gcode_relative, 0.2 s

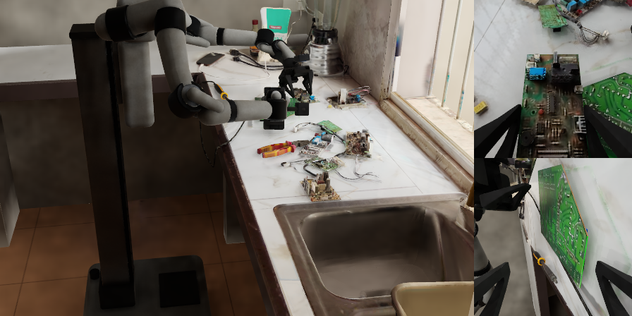R 470 -41 62, 17 92 -35, -7 -35 -94, 89. L 593 73 64, 17 -74 -65, -97 -23 1, 65. Base. Camera 78 -1849 814, 13 88 -45, 99 -15 0

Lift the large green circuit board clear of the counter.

T1 G91 G1 X1.0 Y-0.8 Z1.6 A-0.2 B-0.2 C0.1 S89.0
T2 G91 G1 X15.7 Y-12.8 Z7.4 A-0.1 B-0.5 C-1.3 S44.9
